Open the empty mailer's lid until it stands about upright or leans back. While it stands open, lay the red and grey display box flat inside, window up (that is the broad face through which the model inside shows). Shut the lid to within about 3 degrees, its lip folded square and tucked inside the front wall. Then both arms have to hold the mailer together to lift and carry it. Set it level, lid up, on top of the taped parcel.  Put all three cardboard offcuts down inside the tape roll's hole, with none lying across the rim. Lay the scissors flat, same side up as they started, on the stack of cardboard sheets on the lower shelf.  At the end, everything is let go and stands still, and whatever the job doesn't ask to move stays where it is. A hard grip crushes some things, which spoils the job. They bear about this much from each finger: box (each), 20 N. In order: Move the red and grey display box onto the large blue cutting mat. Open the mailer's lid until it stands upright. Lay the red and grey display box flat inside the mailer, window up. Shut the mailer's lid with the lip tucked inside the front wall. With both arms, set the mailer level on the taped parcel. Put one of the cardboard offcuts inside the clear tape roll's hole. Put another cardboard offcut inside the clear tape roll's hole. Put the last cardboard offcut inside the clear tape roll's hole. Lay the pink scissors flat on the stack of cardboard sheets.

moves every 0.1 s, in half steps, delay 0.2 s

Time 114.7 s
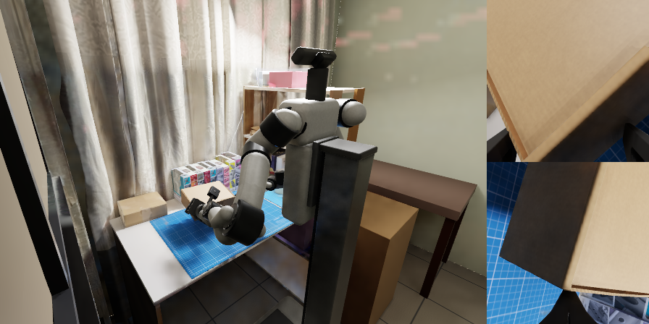C520 R484633499424560525448420530000e604585500 L445637471462549579581559502066e497574363

R433462472503494508500 L464476497504508500500
R427464469505494506500 L459478494504510498500
R435462470505496506500 L464476497504508500500
R435462470505496508500 L464476499502508502500
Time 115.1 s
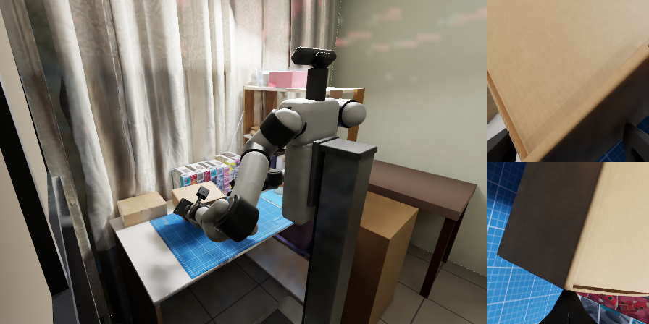C520 R474631495423559525447420528000e596588498 L435634467464549579581559501066e494572363

R429464468505494506500 L458474498504508500500
R435462470505494506500 L462476501504508500500
R437460472505496508500 L464472505504508502500
R441466473505496506500 L468474505502510502500
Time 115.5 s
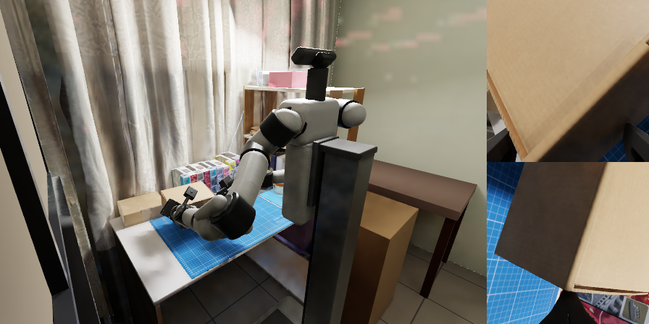C520 R464627492423558526447419525000e586591495 L425632463464549580581559501066e492571364

R445466469503494506500 L470474505502508502500e493504509
R458466476503494508500 L483474512504508502500e499508508
R464472479503494506500 L489476515506508501500
R466478477502494504500 L491480513504508502500
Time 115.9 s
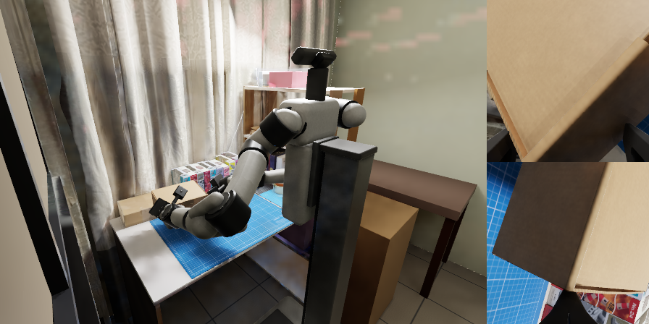C520 R456625489423557528448418523000e578592494 L417630461465549580581559499066e490570365

R468476479503496506500 L493480515504508502500
R472474480503496506500 L497480516504508502500
R474474480503494506500 L499480516504508500500
R476476480503494506500 L503484516504508500500e503508506
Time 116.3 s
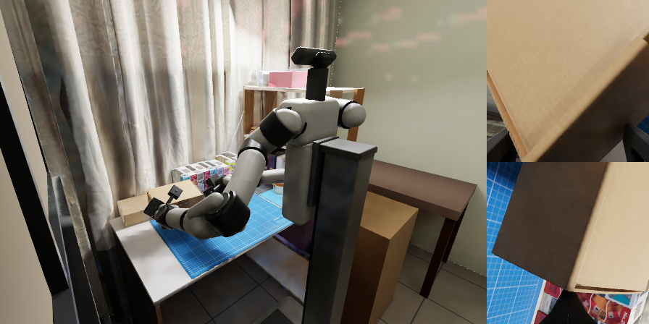C520 R452624488423557528447418523000e574592492 L413629460465548580580560499066e489571366

R476476480503494506500 L501482516504508502500e503510506
R476476480503494506500 L499480516504506502500
R478478480501494506500 L502482518504508502500
R482478482501494506500 L506482520504508502500
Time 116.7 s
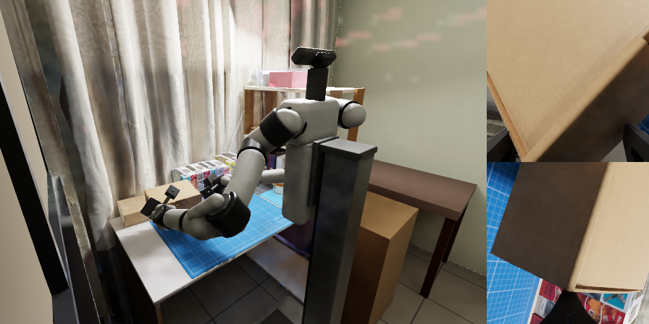C520 R450623487423557528447418522000e572592492 L411629459466549580581559499066e489572366

R486482483500494504500 L512484519504506502500
R489484485502494504500 L514486519502506502500
R489484485502494504500 L512484521504506502500
R489484485500494504500 L512486521504506502500
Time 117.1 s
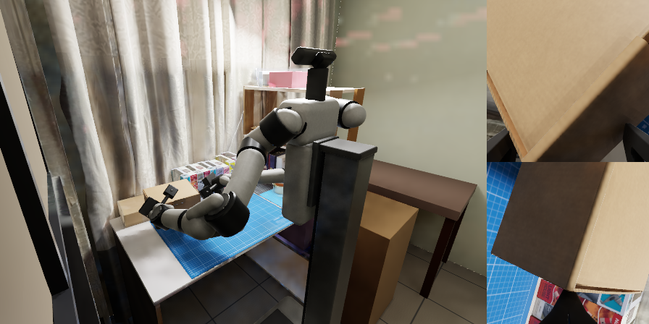C520 R449623487423557528448418522000e571592492 L410628459466548581581559499066e489572367

R488484483500496504500 L514486521504506502500
R489484485500496504500 L514488519504506502500
R488484483500494504500 L514486519504506502500
R488484483501494506500 L514486521504506502500
R488484483501494506500 L514486521504506502500
R488484483501494506500 L512486521504506502500
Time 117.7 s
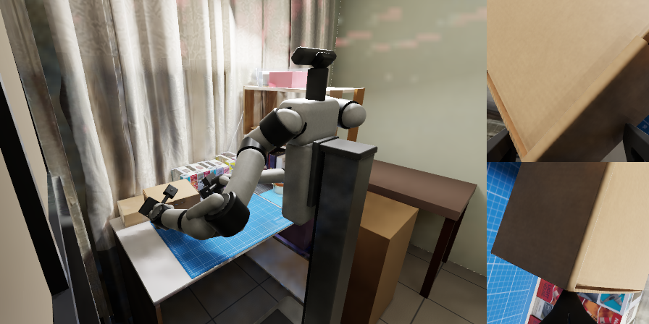C520 R449623487423557529447418522000e570591492 L410628459466548581581559499066e488572367

R488482483501494506500 L512486521504506502500
R488482483501494506500 L514488519504506502500
R481484494501494506500 L505488530502506502500
R472484505500494504500 L498488540502506502500
R454484524500494504500 L479486560502506502500
R441480536501494506500 L465482574504506502500
R452476522501494508500 L472476563504508504500
R450472521501492508500 L469474561505506506500
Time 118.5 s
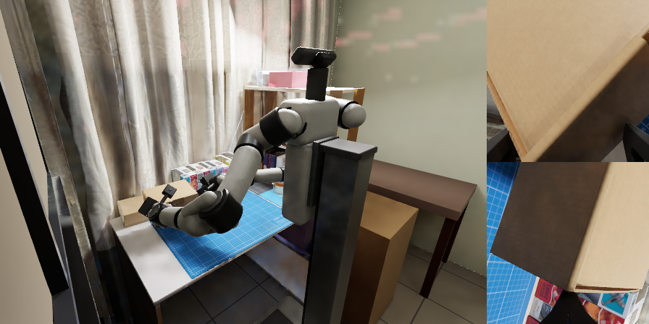C520 R445625495424559529446419522000e568590493 L406631465467550580582557498066e483572372

R444482529501492506500 L466482567504506504500
R452480528503496506500 L478484562504506500500
R448472525501494508500 L470474565506506501500
R442478529501492506500 L462480570504504504500
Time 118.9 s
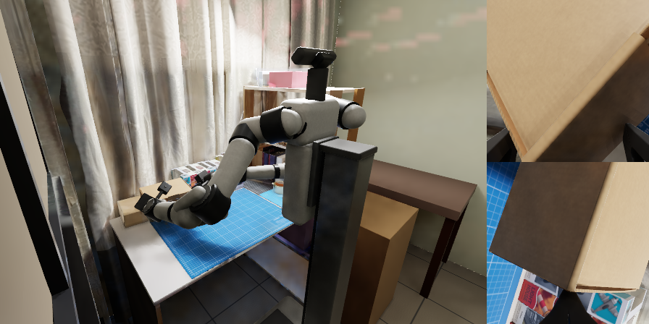C520 R438625503424558529446419521000e562588494 L399631474468550580582558496066e477573382

R453482530501496506500 L476482566506506501500
R450476529501496506500 L472478567506506501500
R445480531499494506500 L464482570504504502500
R454478526501496506500 L476480564506504501500
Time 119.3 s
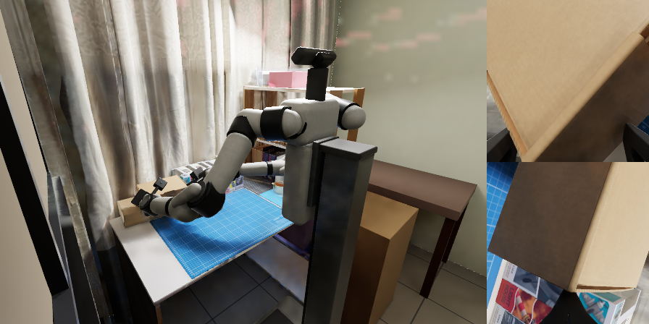C520 R430625510424559528445419520000e555585495 L392632481468551580582558495066e473575393

R461484518501496506500 L483484554506504501500
R463498509498494504500 L482500544
R472508507496496502500 L496514541500504500500
R480508498496498504500 L503512534502504498500
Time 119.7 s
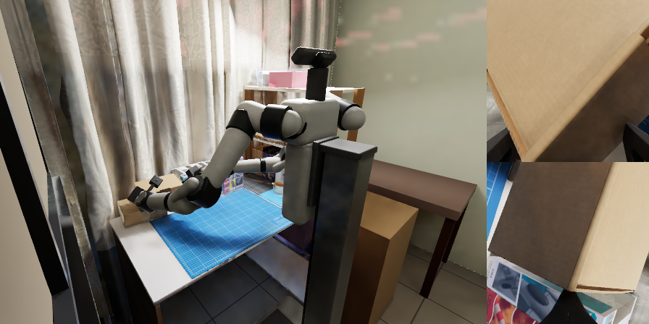C520 R425628517424559527444419520000e549582496 L386634488469552580582557495066e470575403

R483500490496496504500 L504504524
R483498488496496504500 L504502522502502500500
R483496490496496504500 L502498524
R483494490497496506500 L502500524
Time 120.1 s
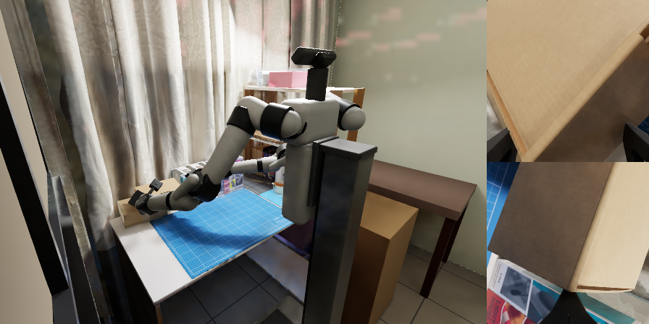C520 R424632518426561527443421522000e546580495 L386638489470554579583556494066e469575410

R483494490497496506500 L504498524504504500500
R483490490499496506500 L504494524
R483490490499496506500 L504496522
R483492491498496504500 L506502520502504500500
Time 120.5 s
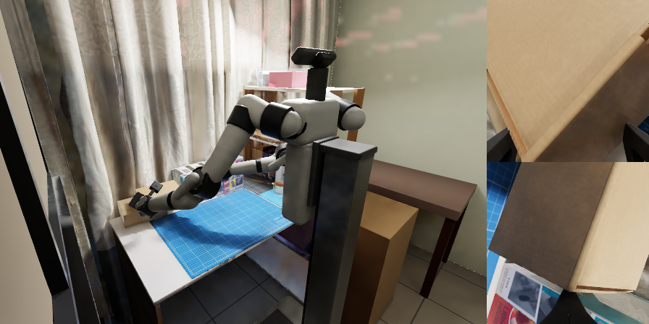C520 R424635518426562526442422523000e544579494 L385641490470555578583555494066e468575414

R485490491 L508500519
R485482493501496506500 L508494521
R487482493501496506500 L510494521
R487482493501496506500 L510494519
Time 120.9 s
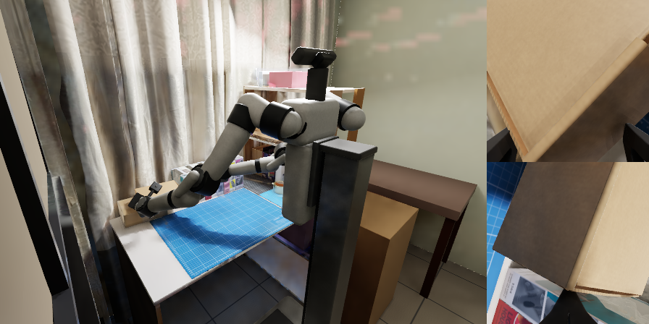C520 R424637518426563525442422524000e543579494 L385642490470555578583555494066e468574416

R487482493501496506500 L510494519
R487482493501496506500 L510494519
R487484493501496506500 L510494519
R487484493501496506500 L510494519
R487484493501498506500 L510494519
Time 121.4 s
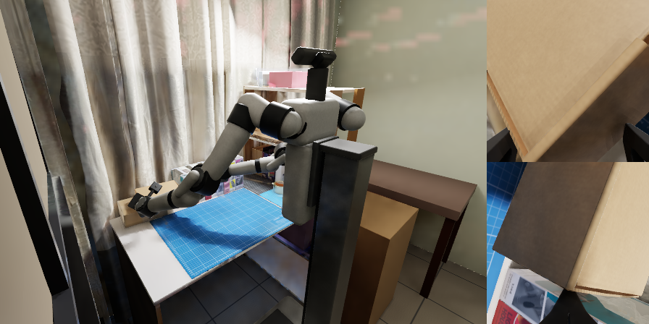C520 R424637518426563525442422524000e543579494 L385642490470555578583555494066e468574417

R487482493 L512494519
R487484493 L512494519
R487482493 L510490521
R487482493501496506500 L510492519
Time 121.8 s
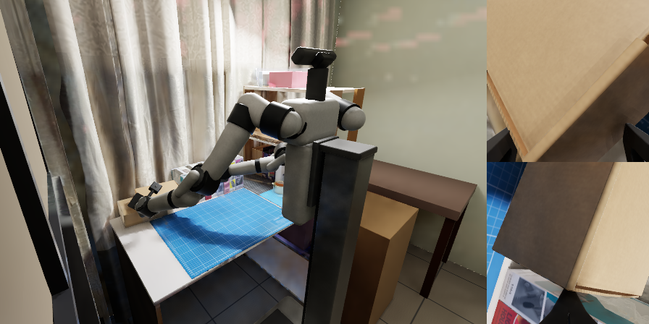C520 R424637518426562525442422524000e543579494 L385641490470555578583555494066e468574417

R487482493501496506500 L510494517
R487482493501498506500 L510496517
R487480493501498506500 L510496517
R489482495501496506500 L509496515
R490484497501496506500 L507496513
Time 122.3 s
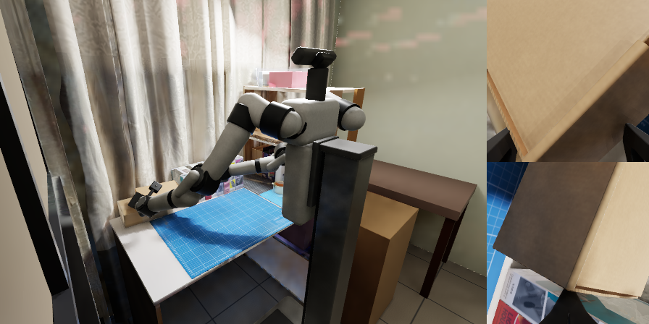C520 R424637518426563525442422524000e543579494 L385641490470555578583555494066e468574417

R496488498 L503496506
R500490502 L498500500
R507496505 L496498500
R511502505 L494494503
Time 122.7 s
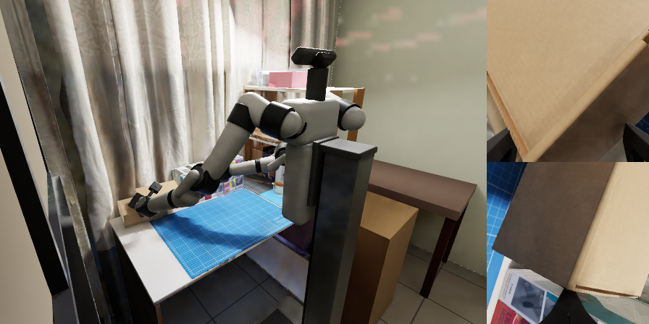C520 R424636518425561524443421523000e544579495 L385642490472554579583555492066e468574418

R511506507 L495492492
R509506505 L494490482
R516506505 L495486462
R522502504 L493488444
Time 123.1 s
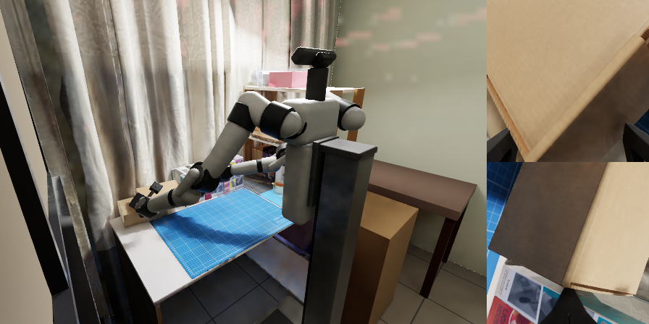C520 R425636519424561524444421522000e546580496 L386641491474554580583554491066e468574416

R541510504 L510486431496494504500
R557520509 L525484427496494504500
R560532515499506494500 L524492438496496504500
R572538514499506492500 L510502453489500511500
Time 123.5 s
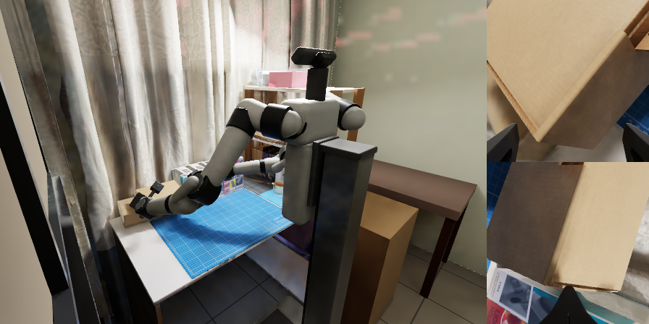C520 R427631517420556522447418521000e552583497 L392637484475552581583555491065e470575402

R579530503497502494500 L503496470484504520500
R565526506 L493484485488504519500
R573538507499504492500 L489486487488504519500
R580534499499504494500 L489494487486506523500
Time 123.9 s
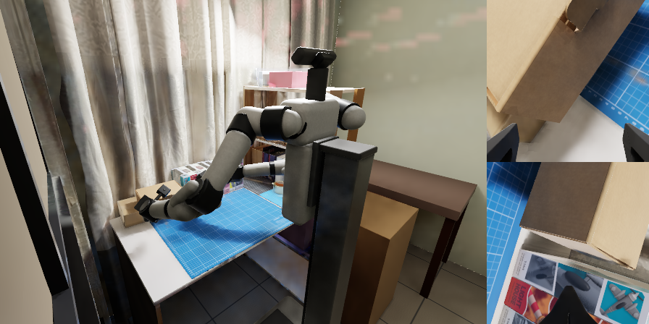C520 R439634518421557522446418521000e563587499 L397638479475556579579559483065e472573391

R584530494 L493492491486508523500
R590538500499504494500 L491490491486508523500
R590534498 L491488493486508523500
R588532498 L489490493486508523500
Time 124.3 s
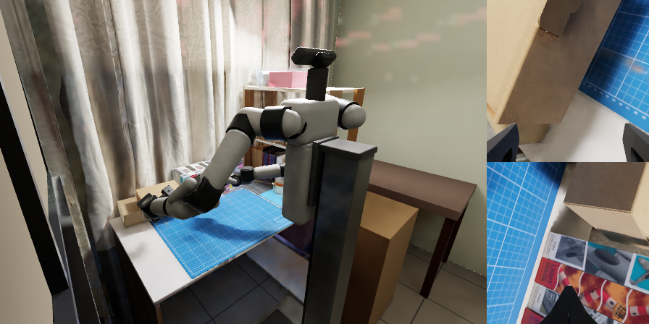C520 R452637516422558522446419522000e576589500 L399639479473561575569567471065e471571390

R586532498 L491490493486508523500
R586530498 L489488491486508525500
R588530496 L489484493488508525500
R588530496 L491488493486508525500
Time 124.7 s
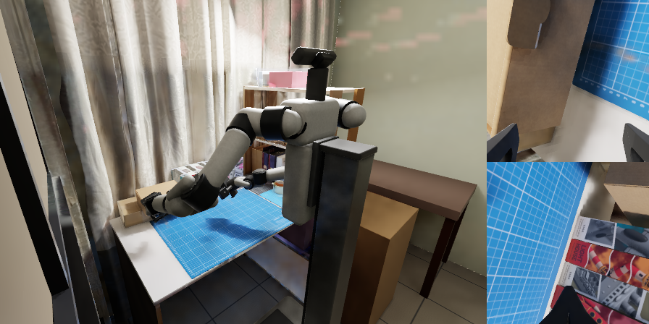C520 R466640514422559522445419522000e589588501 L401639479471564571556571458065e470569388

R588530496 L493490495486508525500
R584528494 L491488495488508523500
R570524498 L491488495484510528500
R560520499 L493486495481514532500
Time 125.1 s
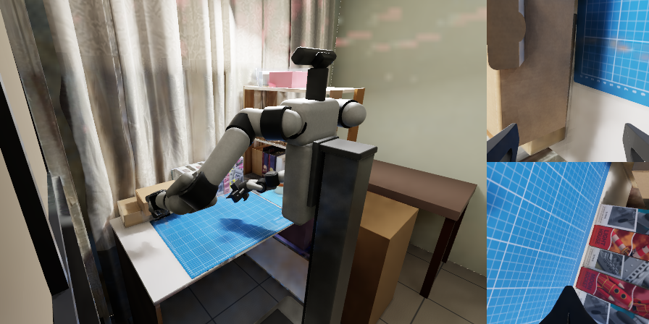C520 R481643511422559522445419522000e600586502 L404639479468567567543573447065e469567387

R538514503 L498484498481516534500
R520512504 L496484496481516534500
R513510507 L496486496481516534500
R511508507 L498486496481516532500
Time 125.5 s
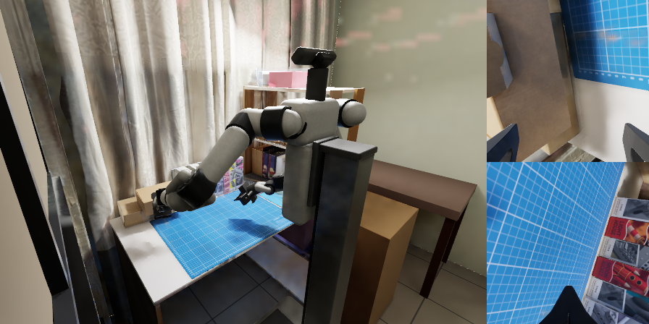C520 R487645511423559522445420522000e606584502 L406639480462569562520571433065e469565385

R511508505 L498486496481514532500
R509508505 L498486498481516534500
R506506503 L500488500481516532500
R506506503 L500488500479516532500
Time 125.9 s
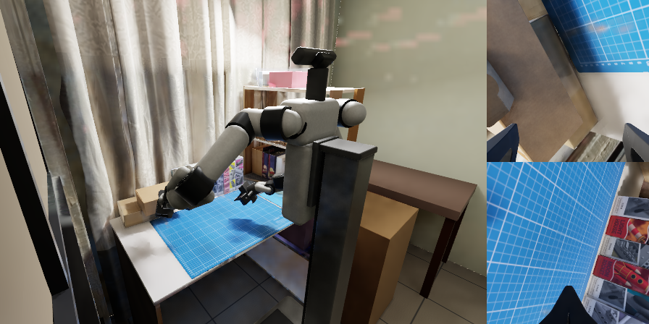C520 R487645511423559523445420522000e606584502 L409639480456569557497563422065e468563385

R506504501 L505484516481514534500
R504502502 L515484529483514534500
R502502500 L524482548487512531500
L530484562489510529500
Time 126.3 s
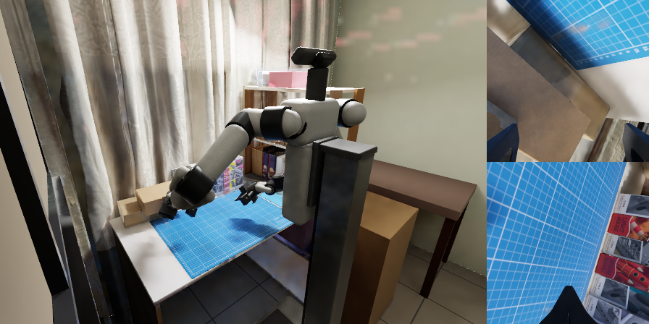C520 R488646511423560523444420523000e606584502 L414641481448569551476546414065e469564385

L525482558494506523500
L523482556496504520495
L517482549496504520495
L516486547497504516500
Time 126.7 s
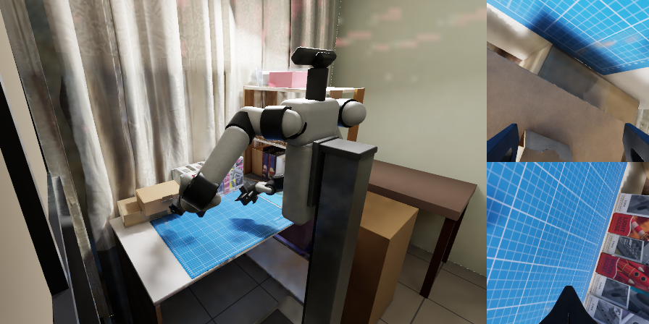C520 R488646511423560523444420523000e606584502 L422641491441565548464532412063e471570389

L507488533497502514500
L500490524497502512500
L497492516499502510500
L495492512499500508500
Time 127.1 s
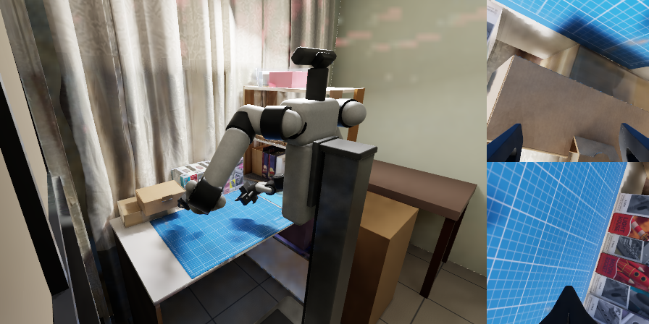C520 R488646511423560523444420523000e606584502 L427640499437561548460527413061e473574394

L493492511499500508500
L495490514499502508500
L495492512499502508500
L495492512499500506500
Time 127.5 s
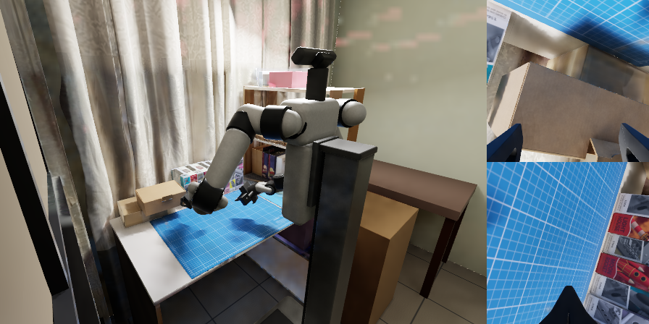C520 R488646511423560523444420523000e606584502 L429640501435559548458524413061e474576396

L493492511499500506500
L491492507e491490509
L488492501e488488505
L482490498
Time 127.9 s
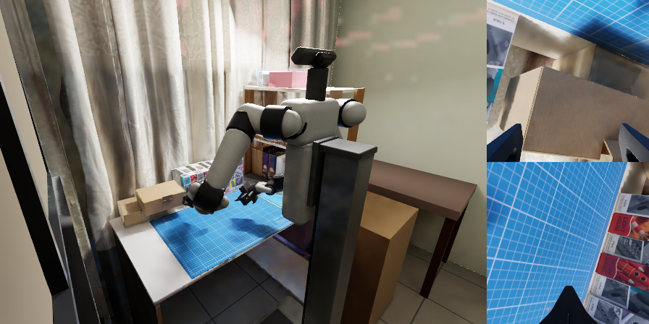C520 R488646511423560523444420523000e606584502 L431641504435559547456521413061e474577397

L478488496
L480490496
L480490496
L484494497
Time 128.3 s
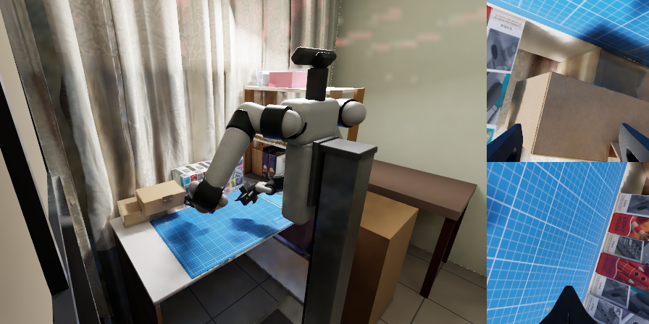C520 R488646511423560523444420523000e606584502 L432640504434559548456521413061e474576398

L492496499
hold
hold
hold
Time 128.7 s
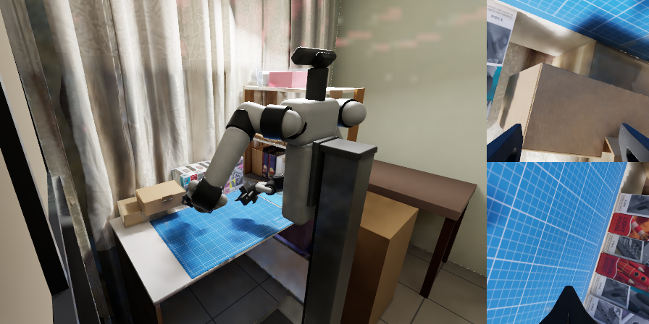C520 R488646511423560523444420523000e606584502 L429640504433558547456521412061e473576398

hold
L495502509
L490504517
L481512534
L482516550
L480512548
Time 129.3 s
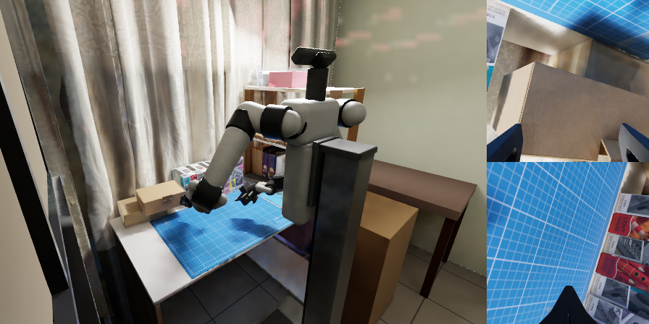C520 R488646511423560523444420523000e606584502 L426641505433558546457521412061e474577401

L478506542
L472500529
L474498518e488490527
L471498509e486486519
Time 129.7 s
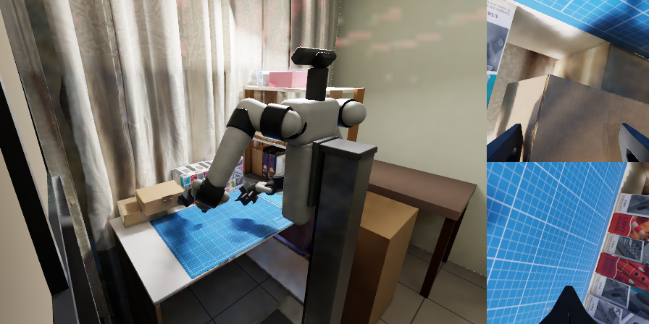C520 R488646511423560523444420523000e606584502 L421644512433558547457521412061e474579409

L462498501500498502500
L462500499
L462500499500496500500
L462498501
